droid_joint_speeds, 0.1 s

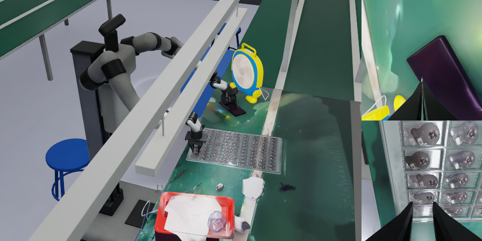R joints -42 10 -79 -88 -17 65 -55, 378 41 33, 0 0 -100, 100 9 0, 25. L joints -20 65 -34 -72 -18 -1 -22, 479 506 48, 56 10 -83, -81 -13 -56, 1. Camera 825 -1459 1285, -27 78 -56, 94 33 0

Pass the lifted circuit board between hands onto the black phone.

[0.03, 0.00, 0.01, 0.05, -0.02, -0.08, 0.02, 0.73, 0.03, -0.02, 0.01, 0.02, -0.02, 0.00, 0.03, 1.00]
